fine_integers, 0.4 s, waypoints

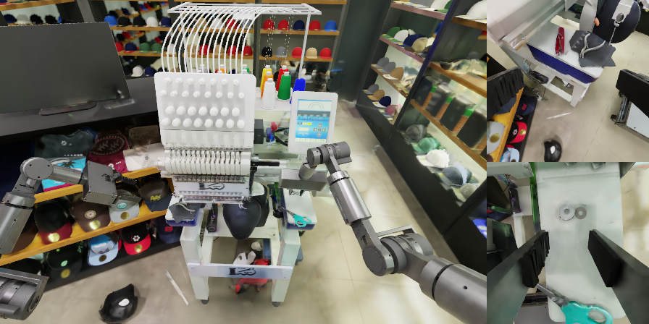R 743 -228 47, 37 -2 -93, -9 -100 -2, 39. L 675 407 127, 36 -65 -67, -88 -48 -1, 95. Base. Camera 58 -1 766, 78 0 -63, 0 -100 1
74283,-22808,4690,-30806,1483,-5876,3897,67450,40746,12703,21912,-13032,9763,9543,0,0,0

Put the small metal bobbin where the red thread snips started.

77243,-22723,4453,-30976,1582,-6065,3805,67445,40761,12698,21901,-13051,9780,9598,-1,0,-2
